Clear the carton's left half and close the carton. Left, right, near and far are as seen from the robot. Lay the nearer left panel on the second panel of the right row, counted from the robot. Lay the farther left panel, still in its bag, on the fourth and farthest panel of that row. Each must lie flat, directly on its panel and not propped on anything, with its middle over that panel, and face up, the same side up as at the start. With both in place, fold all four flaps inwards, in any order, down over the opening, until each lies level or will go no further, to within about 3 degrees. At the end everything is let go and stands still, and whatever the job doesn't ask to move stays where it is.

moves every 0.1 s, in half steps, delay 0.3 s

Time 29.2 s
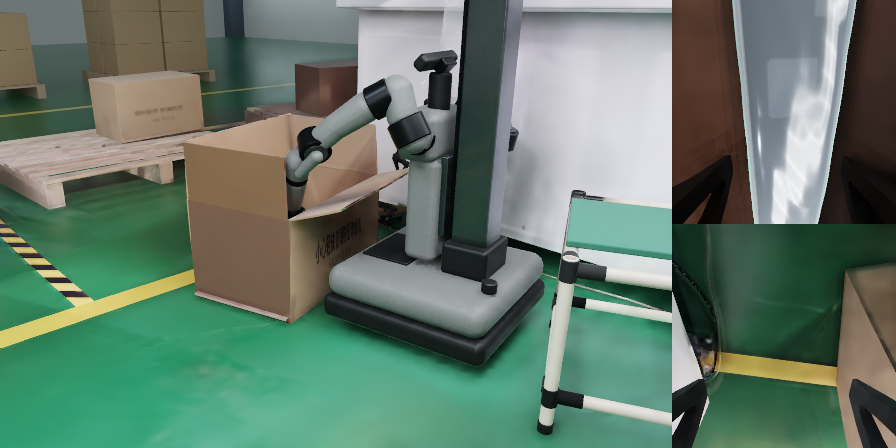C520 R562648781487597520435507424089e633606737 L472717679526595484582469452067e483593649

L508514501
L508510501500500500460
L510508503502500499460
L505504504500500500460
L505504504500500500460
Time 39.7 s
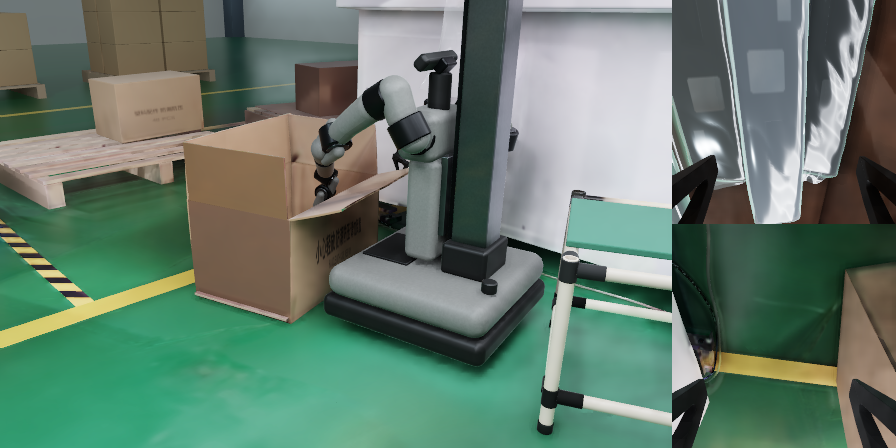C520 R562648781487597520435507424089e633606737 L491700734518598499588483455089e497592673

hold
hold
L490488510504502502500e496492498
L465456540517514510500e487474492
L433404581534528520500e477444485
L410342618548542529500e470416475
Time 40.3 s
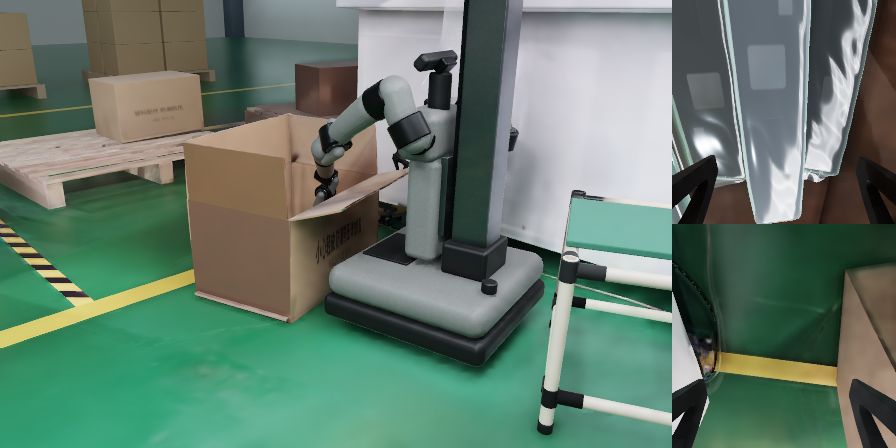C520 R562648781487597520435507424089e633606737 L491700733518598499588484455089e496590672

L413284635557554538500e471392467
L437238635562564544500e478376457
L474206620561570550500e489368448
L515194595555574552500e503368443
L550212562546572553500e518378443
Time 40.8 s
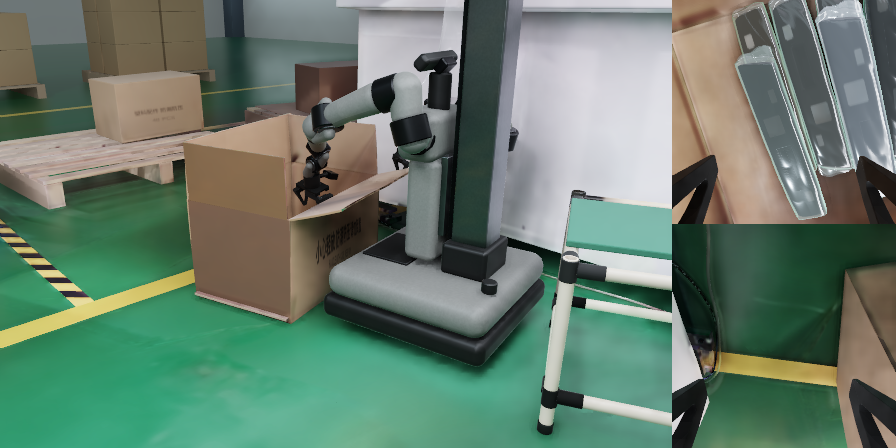C520 R562648781487597520435507424089e633606737 L477660760501593536561528426089e492572666

L571256530537562550500e524396445
L570318508527548540500e524422455
L547390500514530527500e518452470
L513456498507512512500e508482487
L499490498
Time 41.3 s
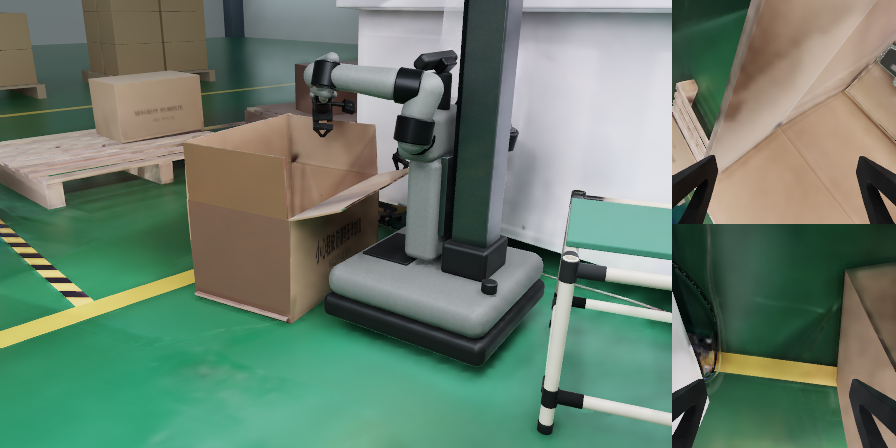C520 R562648781487597520435507424089e633606737 L490595775498572569495569428089e493547654

hold
hold
hold
hold
hold
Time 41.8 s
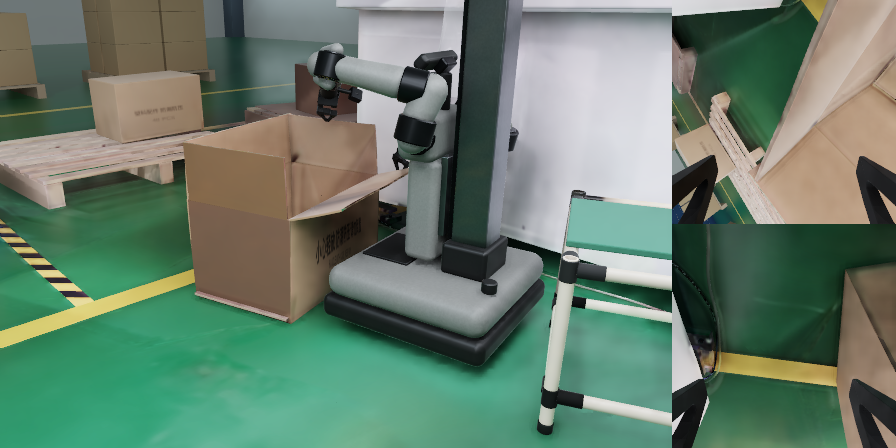C520 R562648781487597520435507424089e633606737 L491590775498570571488571430089e495542651

L524532505490500493500e497514517
L582602514468500476500e495548554
L644654514450504462500e496578582
L651630506457508465500e501570573
L581556503480504480500e504536536
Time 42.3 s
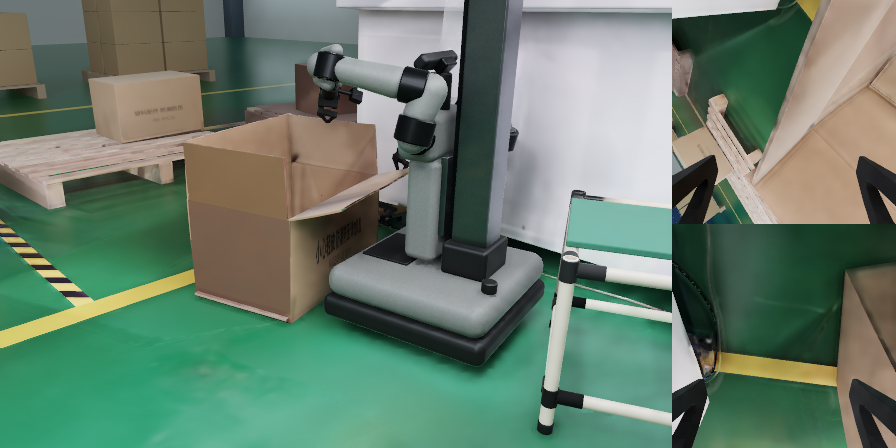C520 R562648781487597520435507424089e633606737 L495597775500576565492565424089e494545654

L514504505496498495500
L488492504
L494496502
L496496501
L496496501
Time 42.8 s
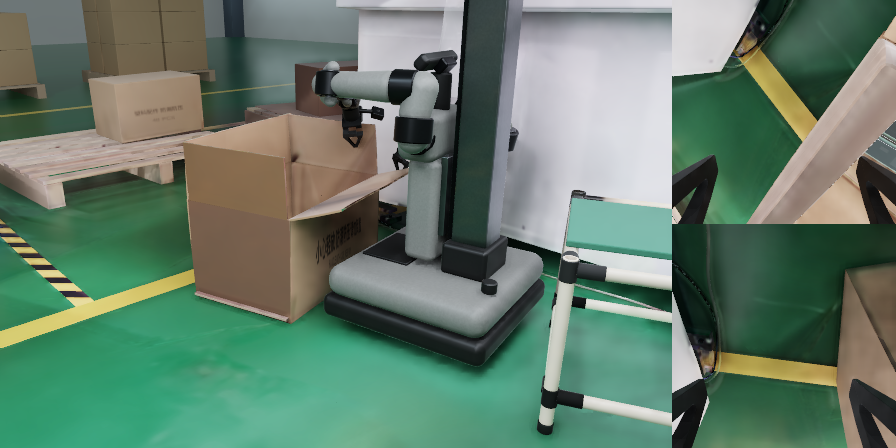C520 R562648781487597520435507424089e633606737 L515614776516585550497551414089e494554664

hold
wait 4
L479512468489500498500e493494483
L433534395465502496500e479478448
L395542332448502496500e472466414
L402536346454498499500e477470420
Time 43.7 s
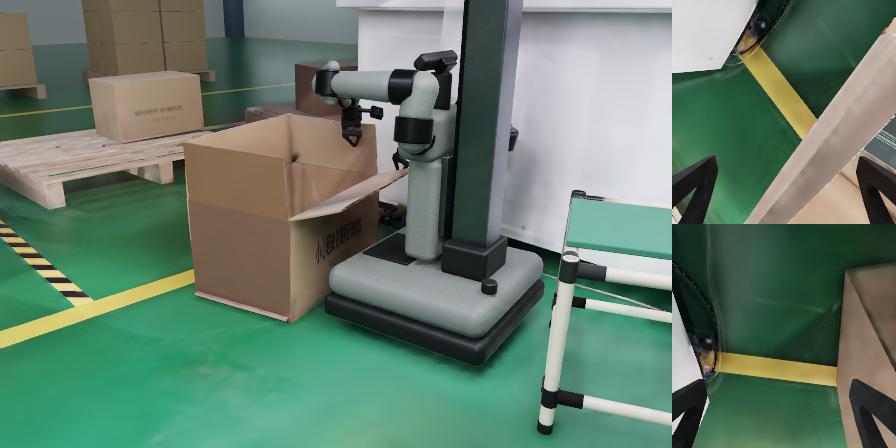C520 R562648781487597520435507424089e633606737 L513614775516587547499548412089e493553661

L451512427482498499500e491486460
L500502483
L519504499
L510506497
L508506497
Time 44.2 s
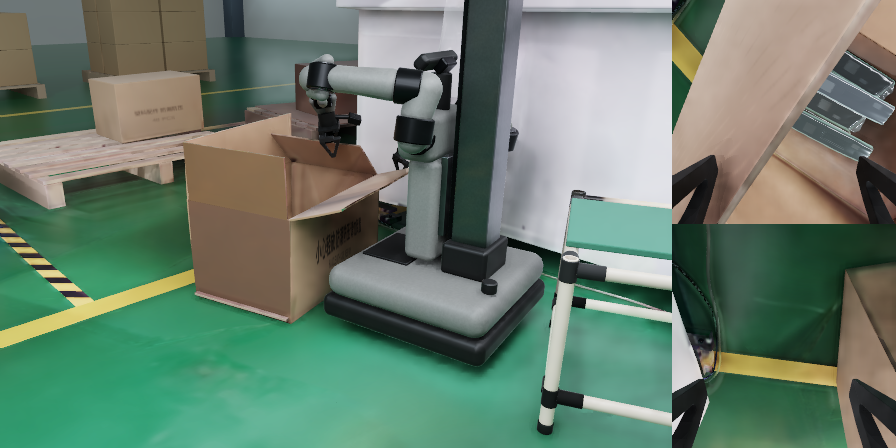C520 R562648781487597520435507424089e633606737 L497619750518596523500523403089e490548650

L506506498
L504504499
hold
hold
hold
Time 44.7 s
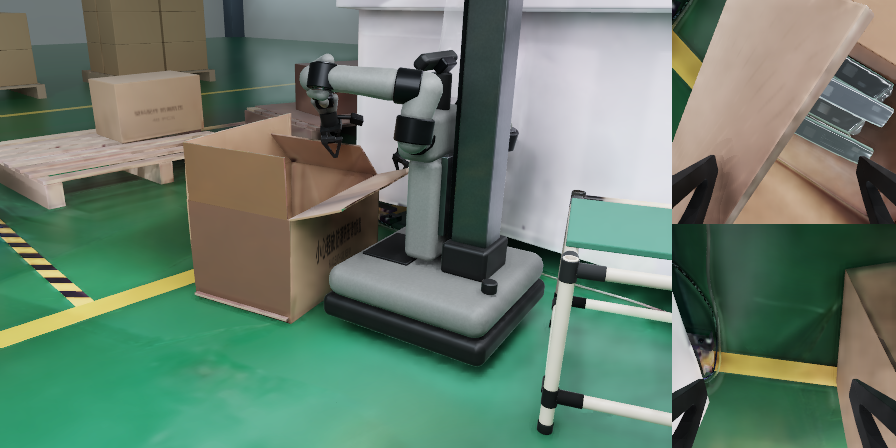C520 R562648781487597520435507424089e633606737 L498620749518596522499523403089e490548651

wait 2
L491524487488500501500e503506510
L473570456463500500500e507518530
L455598429444498501500e510530545
L463582436451498501500e508528539
L487536472477500499500e504516519
L502504499
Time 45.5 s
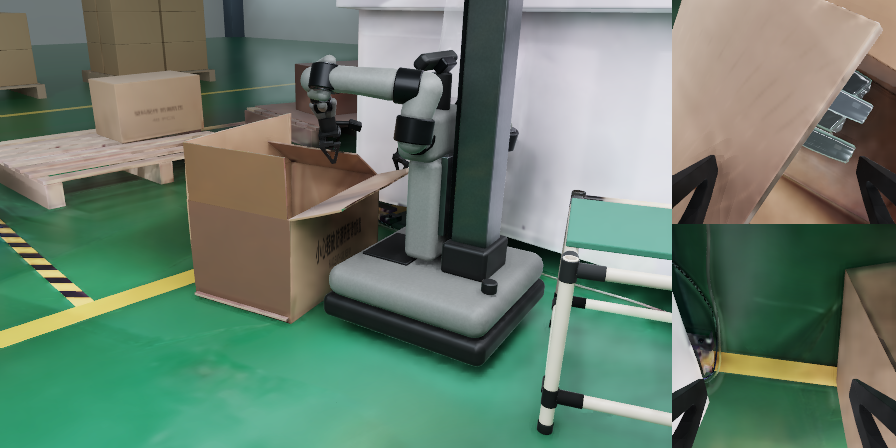C520 R562648781487597520435507424089e633606737 L493631742517598502499502400089e491550654

L500496503
hold
L498496501
L498496501
hold
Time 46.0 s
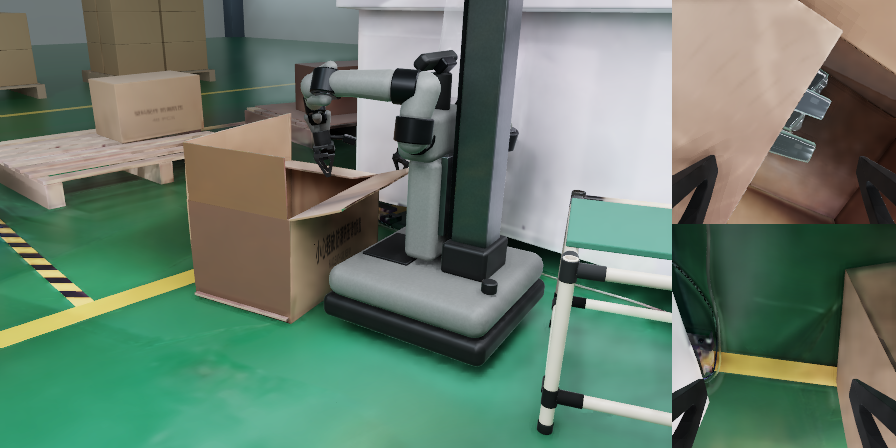C520 R562648781487597520435507424089e633606737 L492637738518598491498492400089e492553658

hold
L497522500
L500544500
L502546499
L502538496
L497522500
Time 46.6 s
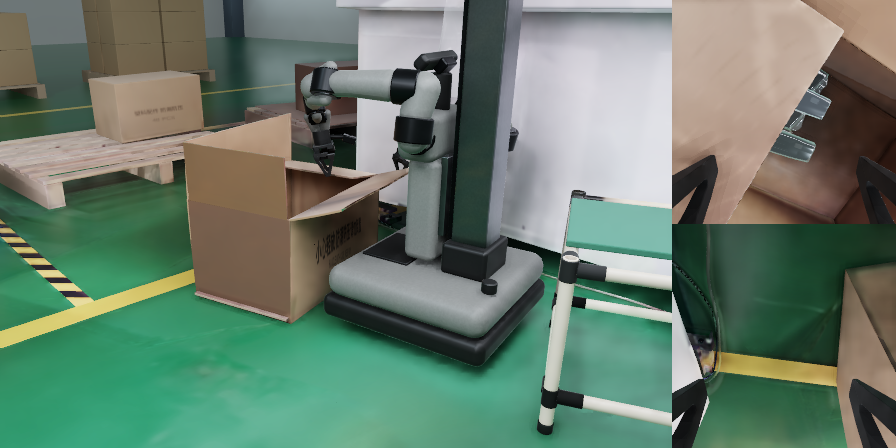C520 R562648781487597520435507424089e633606737 L492638738518598492499492400089e492554658

L497518500
L498514497
L498512497
L498496497
L498484497
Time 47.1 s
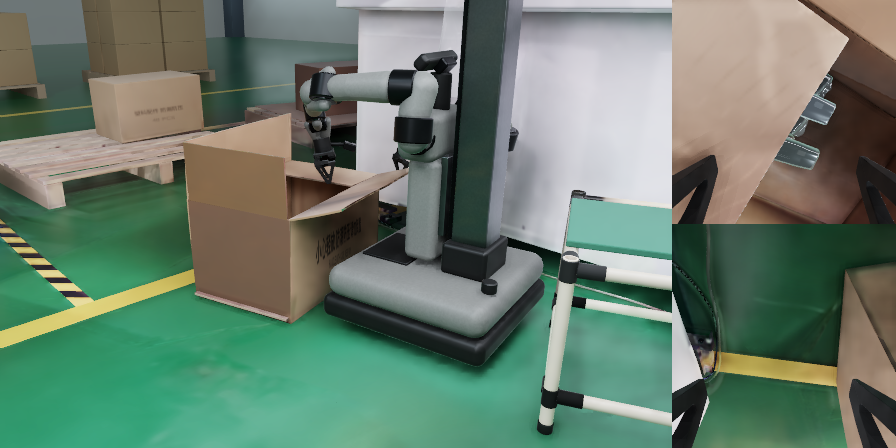C520 R562648781487597520435507424089e633606737 L492643738519598492498492400089e491556659

L498464497
L498448497
L498462501
L500486500
L502502496
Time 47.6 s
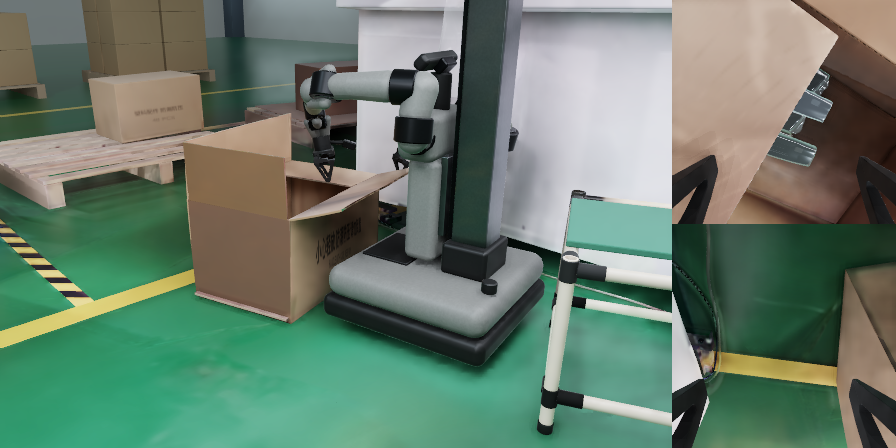C520 R562648781487597520435507424089e633606737 L491638738518598491499491400089e491555659

L504504495
L502502496
hold
hold
hold
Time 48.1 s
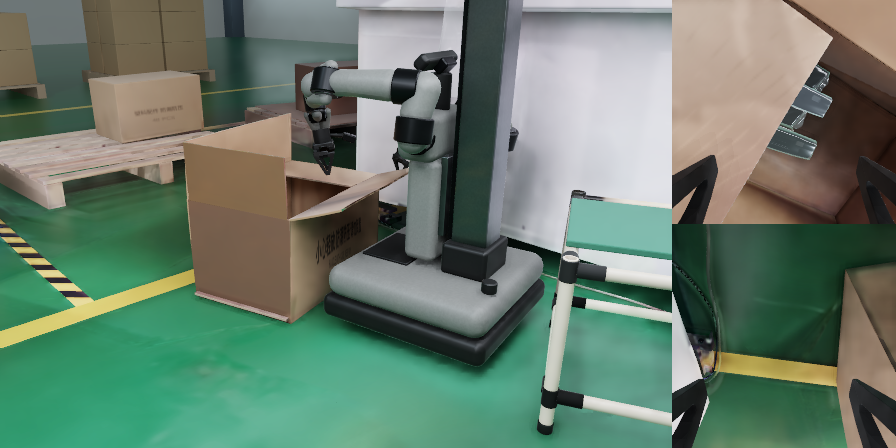C520 R562648781487597520435507424089e633606737 L491635738517598492498492400089e492552658

hold
L472488516506490505500e500498500
L397446553523464518500e503490498
L297384584545430531500e506480495
L225326575558408542500e509470491
L319378531536440528500e506478491
L333382495533444525500e506480491
L335378484536440526500e506482498
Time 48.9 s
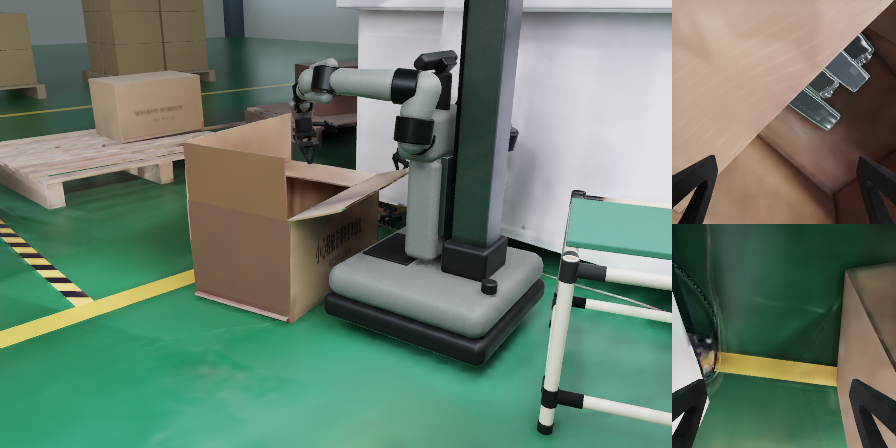C520 R562648781487597520435507424089e633606737 L459617750499598520538519409089e492551657

L344382470532444524500e506482495
L421436473515474514500e502488493
L490484503504496505500
L509500513
L503498508
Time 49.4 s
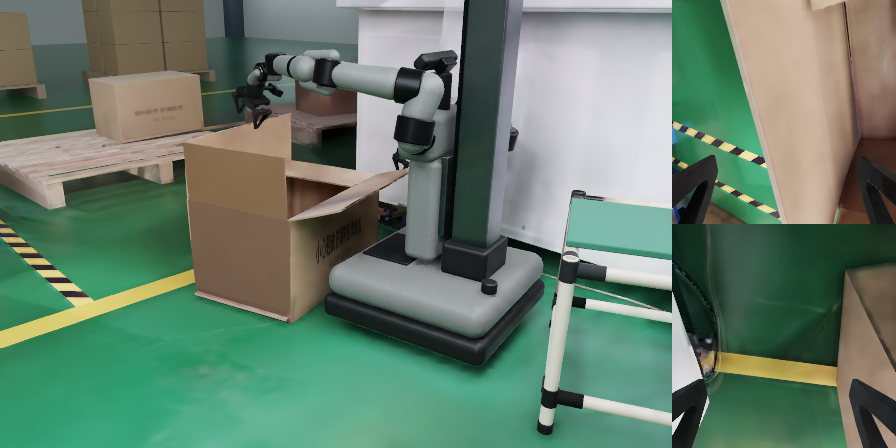C520 R562648781487597520435507424089e633606737 L423592744470589535566546440089e493546656

L500496503
L498496501
L498496501
L498496501
hold
L486526505504494502500e492514503
L462588506508478501500e477550517
L451648501509466499500e466580525
L466646495503472498500e472576523
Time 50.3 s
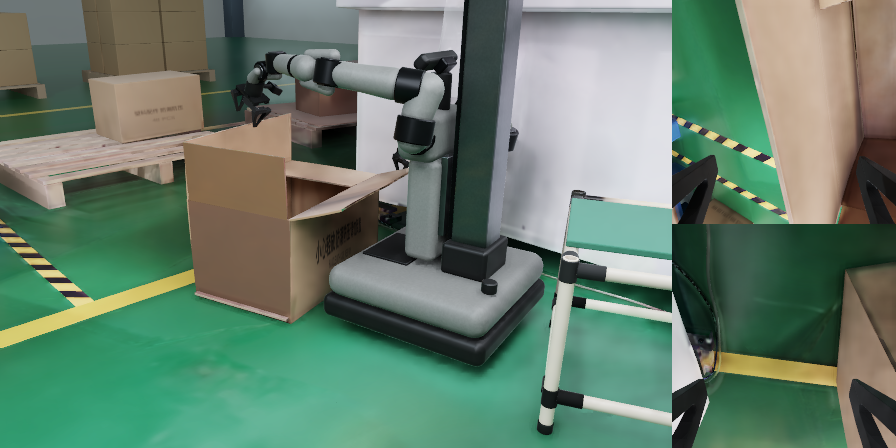C520 R562648781487597520435507424089e633606737 L423592747468588536565548441089e493549657

L489578495500488497500e488540511
L498510501
L498486504
L500494503
hold
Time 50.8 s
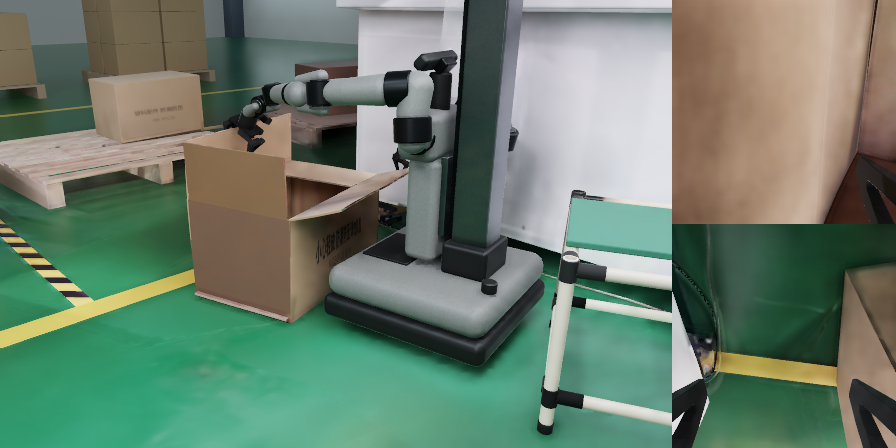C520 R562648781487597520435507424089e633606737 L416616746463587533574549455089e488559659

hold
L512496499500500497500e501494494
L540490493499502491500e499478478
L576492475494506482500e501458457
L599506445488504474500e502446442
L603522417482500469500e506446434
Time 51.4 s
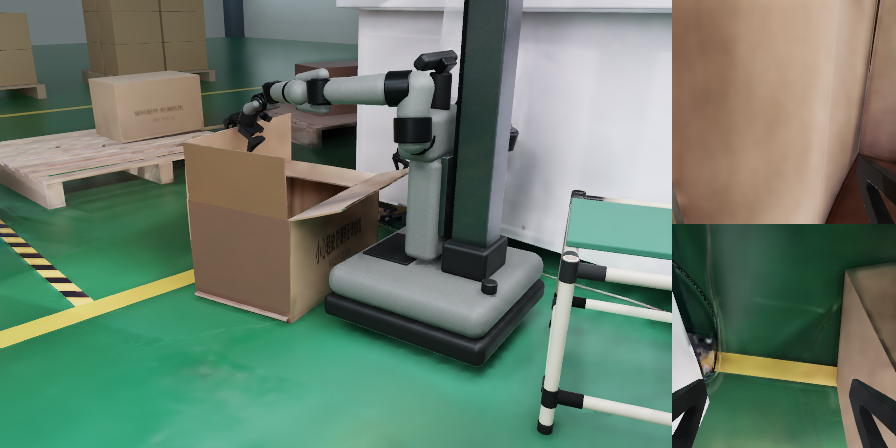C520 R562648781487597520435507424089e633606737 L420615746465587534575548455089e489556657

L593530407480496470500e508454440
L562524425485494479500e507468458
L523510461493496490500e502486479
L505502486
L501504492
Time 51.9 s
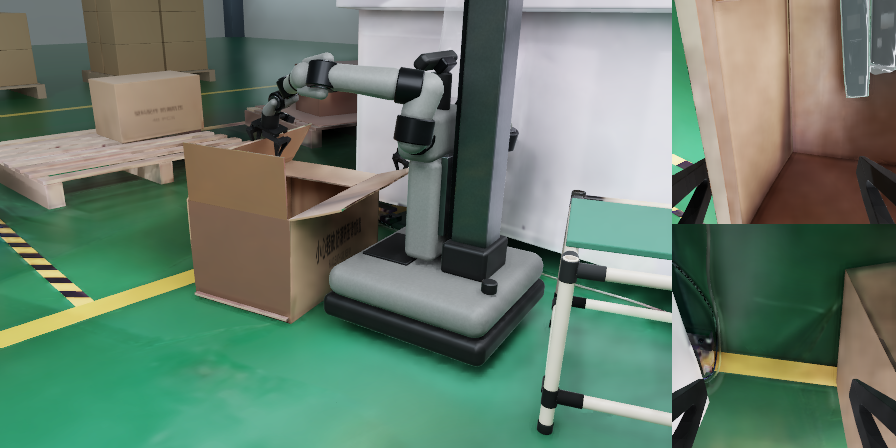C520 R562648781487597520435507424089e633606737 L444619732486596524583524449089e490547646

L505506494
L505506494
L504504495
L501504494
L499504496
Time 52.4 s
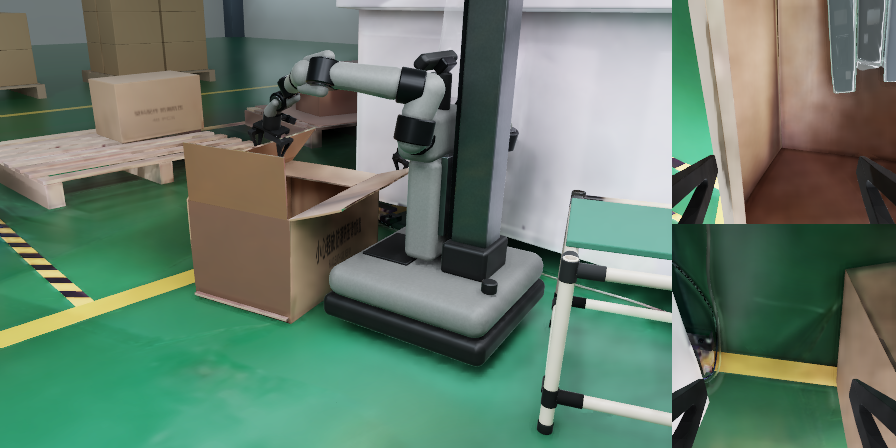C520 R562648781487597520435507424089e633606737 L444619731486596524583524450089e490545644

L499504496
L500502497
hold
hold
hold
L524540485488500484500e493514508
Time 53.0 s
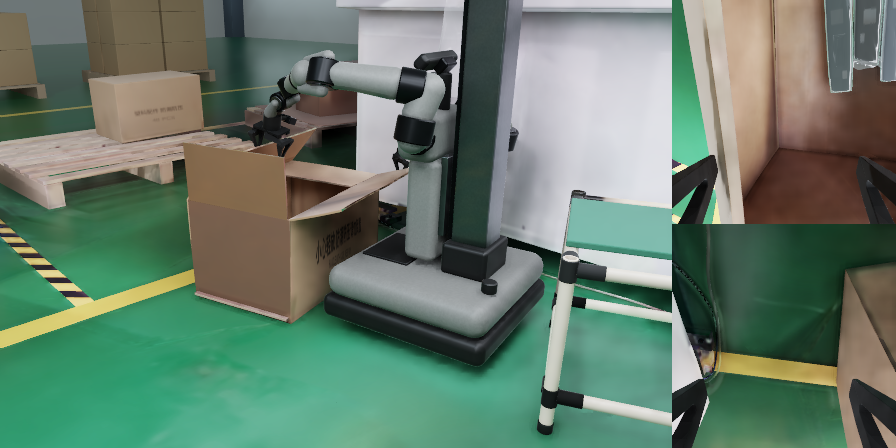C520 R562648781487597520435507424089e633606737 L444619730487596523583523450089e489546645

L574608456471500454500e483540517
L588626448468500446500e480550520
L555582467480500470500e487534512
L513518498497500492500
L497486512
L495490511
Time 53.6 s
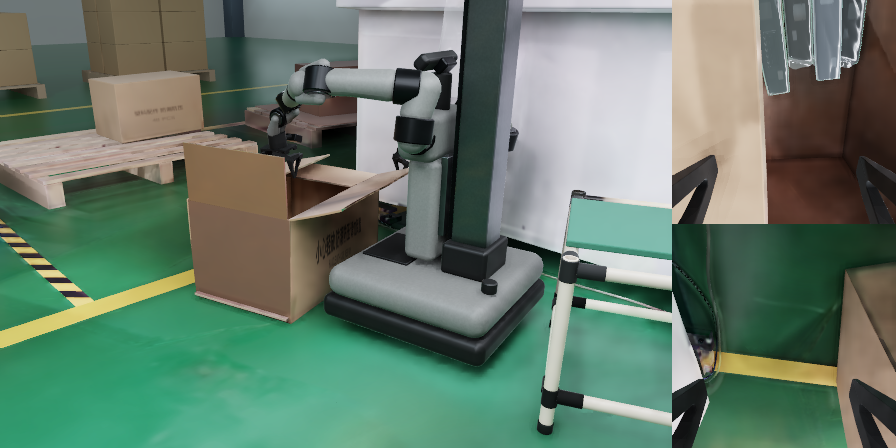C520 R562648781487597520435507424089e633606737 L457639720515599505585489449089e487551646

L495494506
L498494507
L499496506
L500498503
L498498501
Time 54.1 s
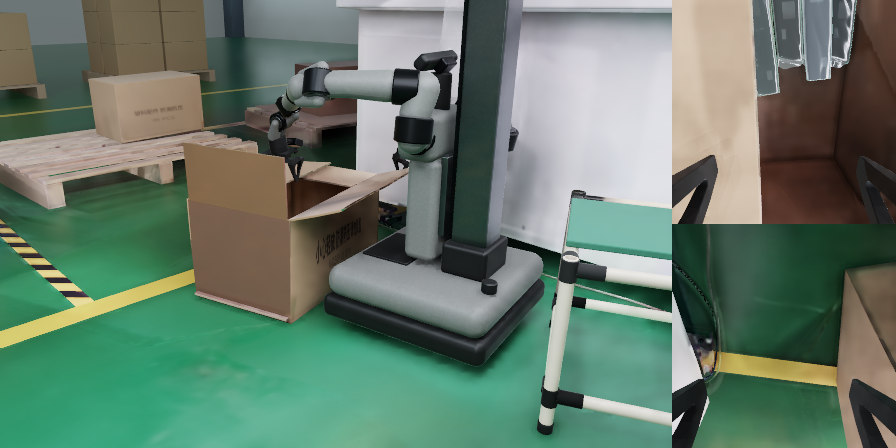C520 R562648781487597520435507424089e633606737 L457638721515599506586490449089e487553647

hold
L500522503
L498544501
L500546500
L503536498
L499520498
L496516498
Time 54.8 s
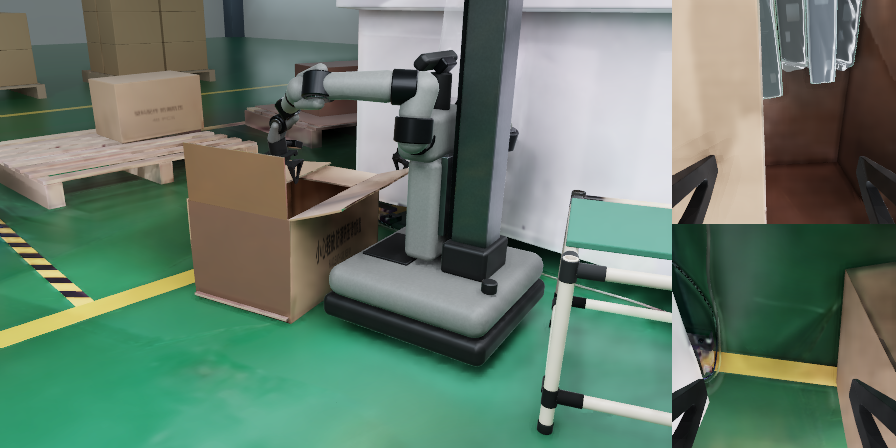C520 R562648781487597520435507424089e633606737 L457642722515599507586490449089e486554647

L496512498
L499510498
L498496497
L498482497
L499462496
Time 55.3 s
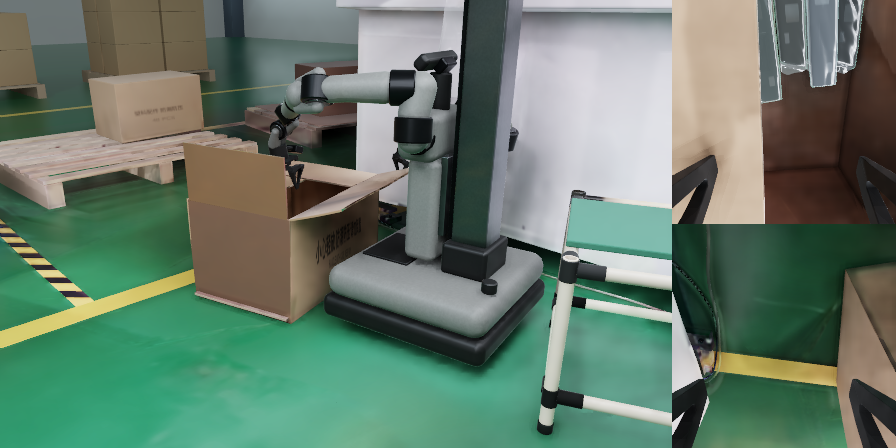C520 R562648781487597520435507424089e633606737 L457644723515599507586490449089e486556648

L499446496
L499462496
L502486496
L505500496
L505502496
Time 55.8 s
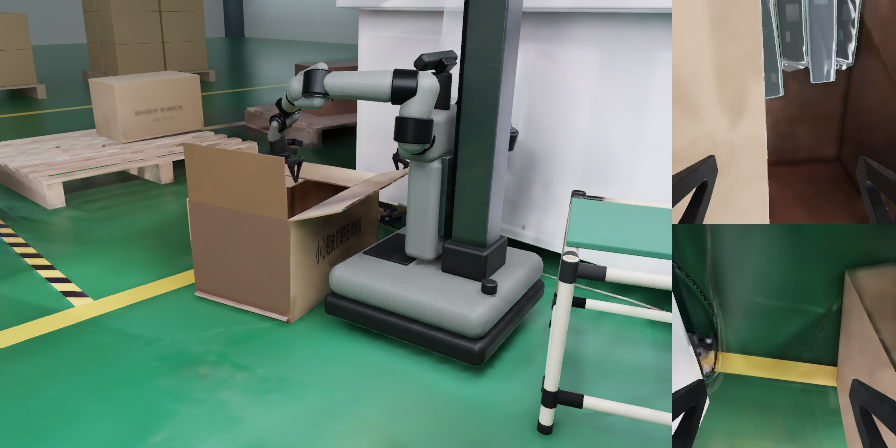C520 R562648781487597520435507424089e633606737 L455636722513599507585493448089e487553647

L505502496
L505502496
L503502498
hold
hold
hold
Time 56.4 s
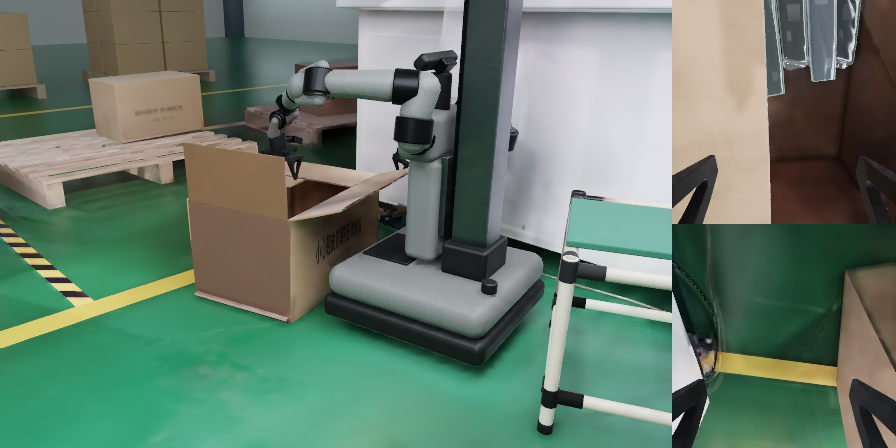C520 R562648781487597520435507424089e633606737 L456636722513599507585492448089e487551646

hold
L492492493501500502500e500494493
L471474477505502504500e500484473
L442446451510504507500e500468443
L413416422514504512500e507454415
L403396395516502515500e517446394
L410384380519504519500e529446380
L428378371519506519500e541452373
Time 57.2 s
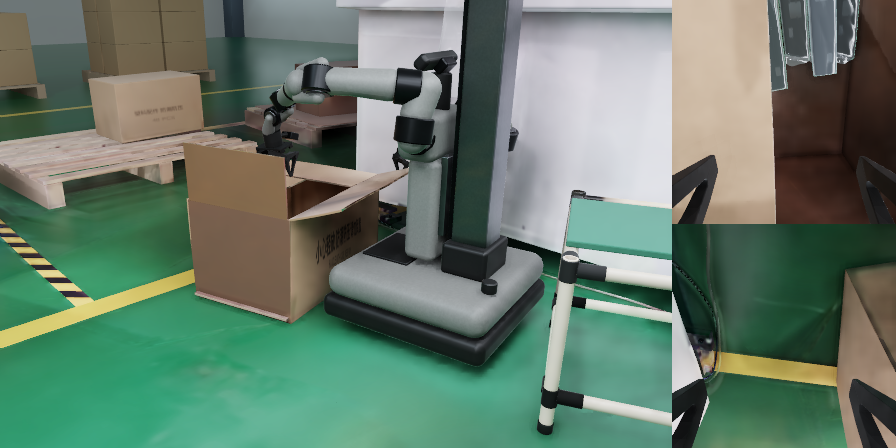C520 R562648781487597520435507424089e633606737 L448628715513598513584496446089e488547636

L446382369519508519500e552460375
L465396374517508517500e558472386
L481414390515506514500e555482403
L495436415511506512500e547492426
L499462448506506508500e531496455
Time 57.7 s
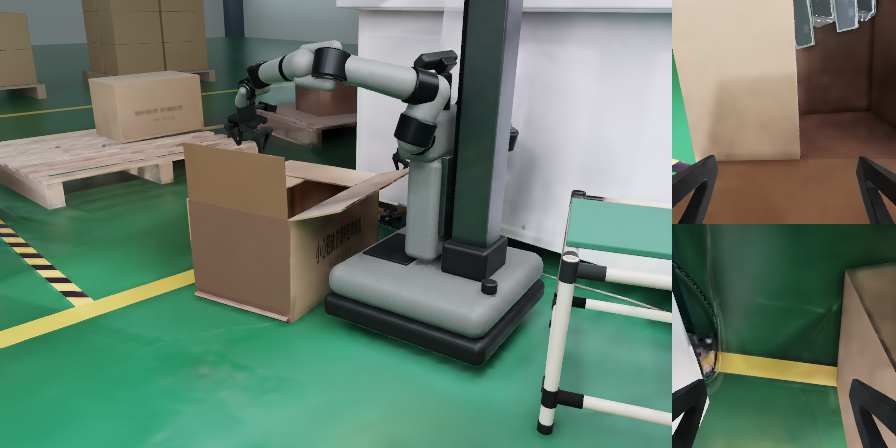C520 R562648781487597520435507424089e633606737 L433600685501596529580517442089e496537610

L501488477e513498483
L501500494
L500504497
hold
hold
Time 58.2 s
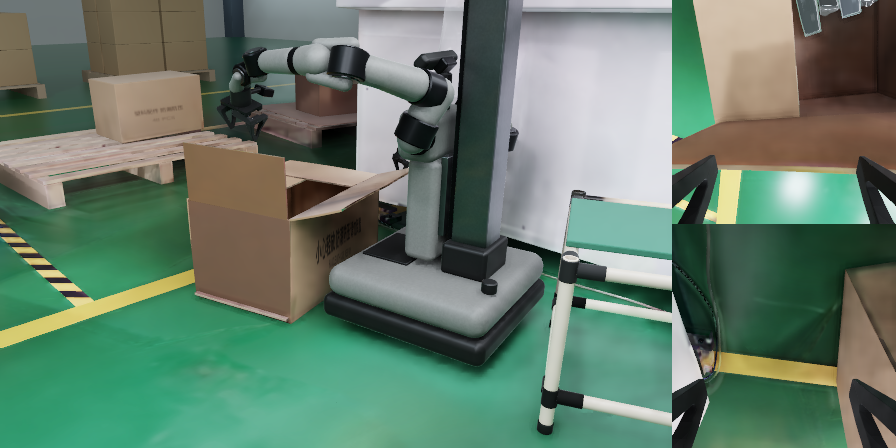C520 R562648781487597520435507424089e633606737 L432591674497594535577525441089e503535597

hold
hold
hold
hold
hold
hold
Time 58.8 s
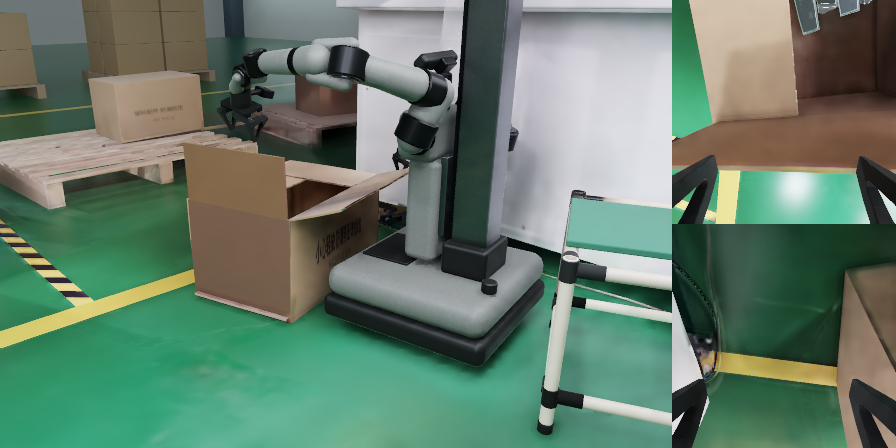C520 R562648781487597520435507424089e633606737 L432591673497594534577524440089e505536596

L487500452498492504500e516502478
L470504368498476507500e544508441
L468504338498470507500e554512428
L476496396501480504500e534510455
L493490480
L503494515
L501494509
L501494504
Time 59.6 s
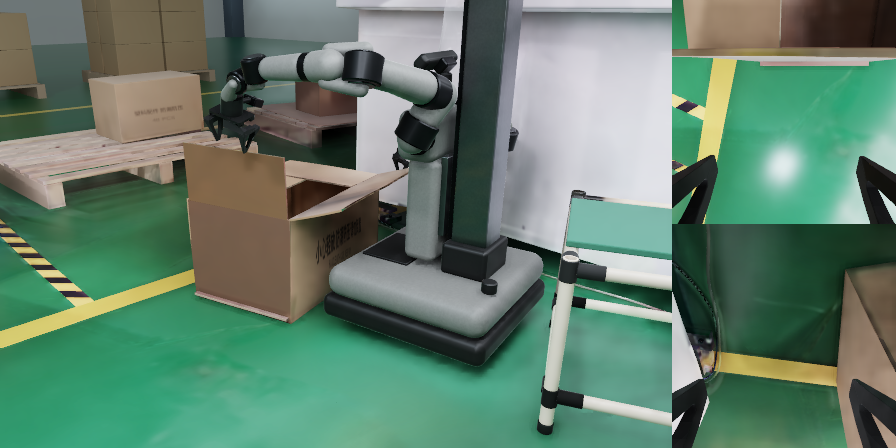C520 R562648781487597520435507424089e633606737 L428593650489595530583525451089e511537587

L501494504
L501496504
hold
hold
hold
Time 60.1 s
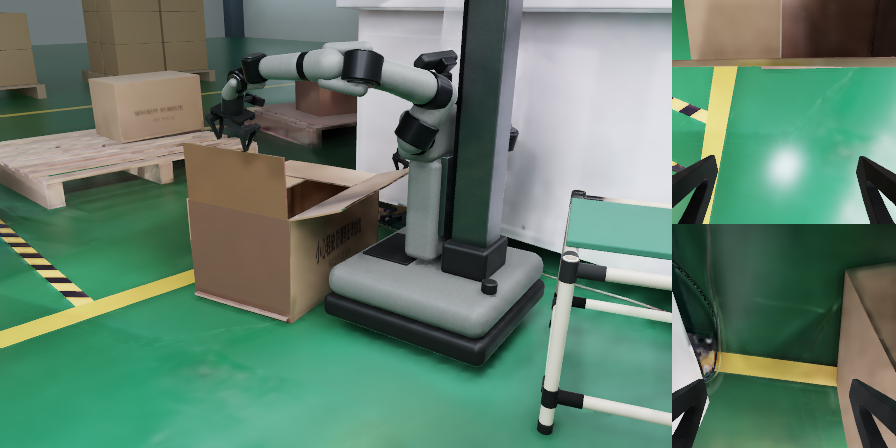C520 R562648781487597520435507424089e633606737 L428592651489595531583526450089e510537589

L504514526500500497500e488498511
L520560592500500490500e459498542
L553620667499500478500e425504584
L604680704492506469500e405518617
L640696685486506468500e408532624
L647672637484504472500e427540610
L607612578487504482500e455532575
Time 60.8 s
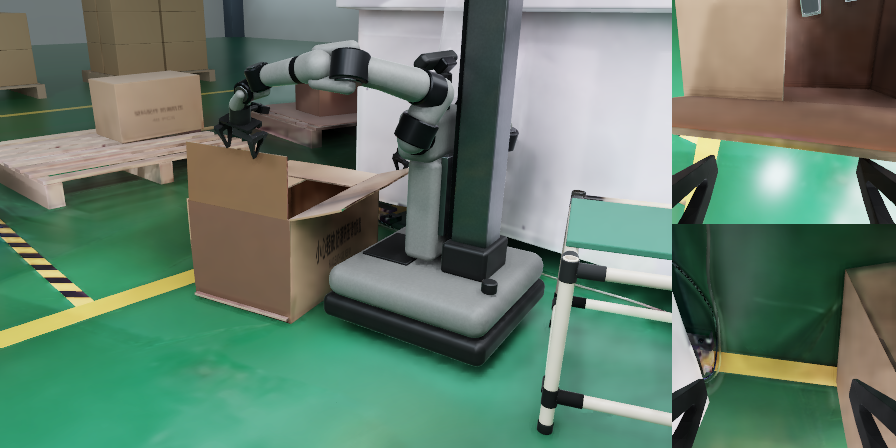C520 R562648781487597520435507424089e633606737 L437611677499595530586516451089e501538599

L546546529494502492500e482516533
L501508504
L492498499
L492498499
L493500498
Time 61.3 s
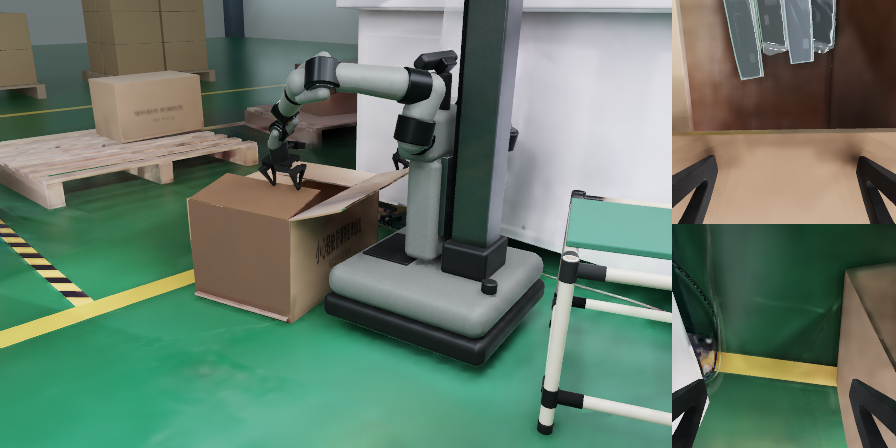C520 R562648781487597520435507424089e633606737 L460636696515596522585499447089e489544617

L494500499
L496500498
L496500498
hold
hold
L500522500
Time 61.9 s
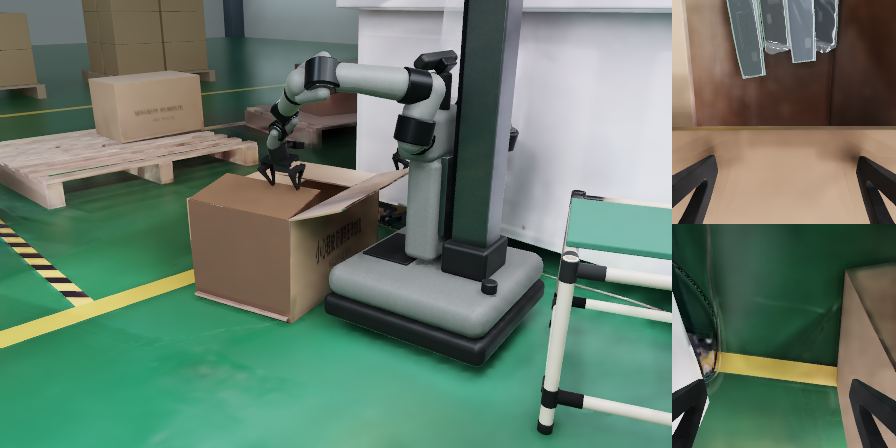C520 R562648781487597520435507424089e633606737 L459636696514596522585499448089e489544617

L500544500
L502546499
L507536500
L506524498
L503520498
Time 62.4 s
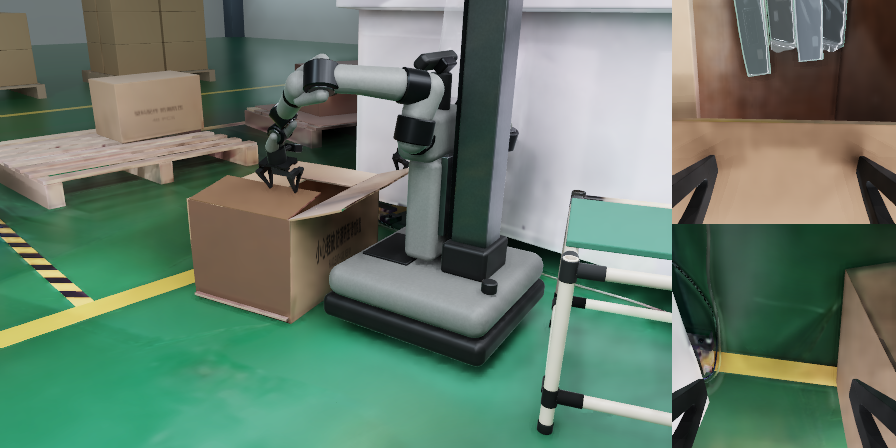C520 R562648781487597520435507424089e633606737 L458640696513596523586500450089e488545618

L505514496
L502510496
L502496496
L502484496
L505466496
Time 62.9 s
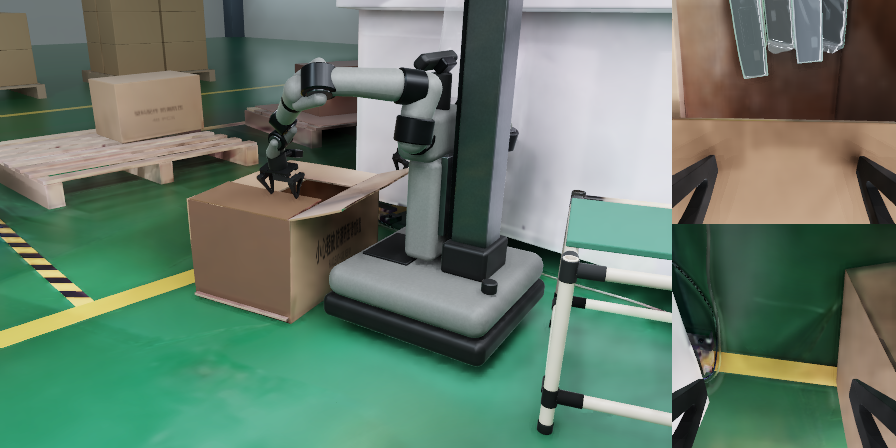C520 R562648781487597520435507424089e633606737 L458642697514596523586500450089e487547618

L505448496
L505466496
L504486499
L507500500
L509502499
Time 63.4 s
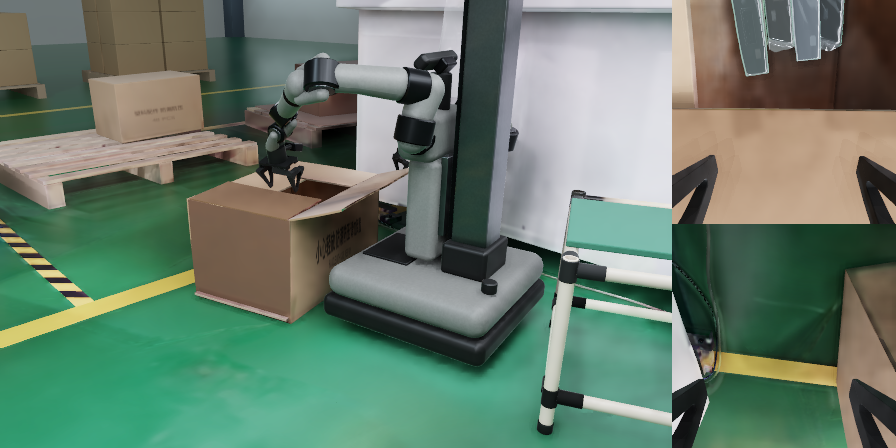C520 R562648781487597520435507424089e633606737 L457635696512597523586501449089e489544617

L509504499
L504502499
hold
hold
hold
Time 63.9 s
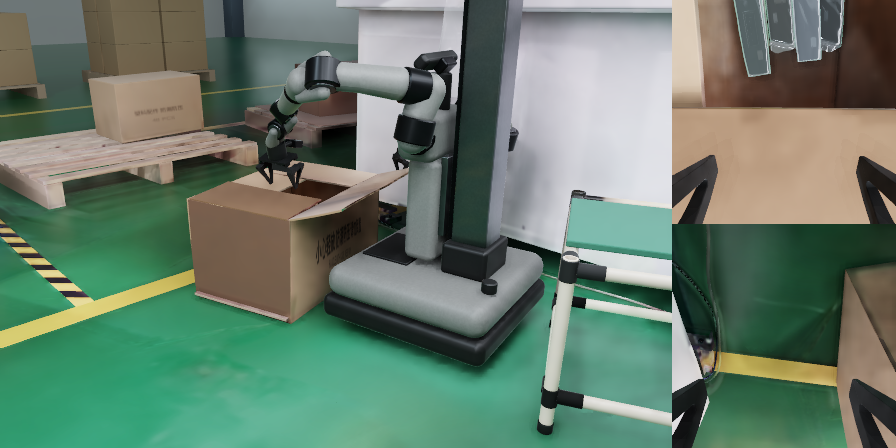C520 R562648781487597520435507424089e633606737 L458635696513597523586501448089e490543616

hold
L499502496e501500494
L497502482503500498500e504500482
L495500466508502497500e508500464
L492500444512502493500e515500442
L495502425514502492500e523502429
L500500411517500490500e531504418
L510498406522500489500e543506409
